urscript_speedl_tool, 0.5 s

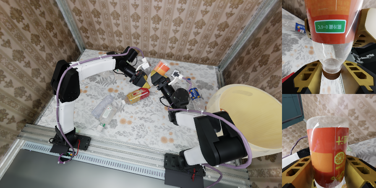R 78 493 440, -48 -23 85, 50 72 48, 55. L 40 545 404, 80 30 -51, -23 -64 -73, 38. Camera 751, 0 84 54, 100 0 0

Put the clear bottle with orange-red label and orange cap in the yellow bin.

speedl(in_tool([0.001, 0.000, 0.000, -0.01, 0.01, -0.01]), a=5) # right
rq_move(216) # right
speedl(in_tool([0.002, 0.001, 0.002, 0.01, 0.00, 0.00]), a=5) # left
rq_move(89) # left
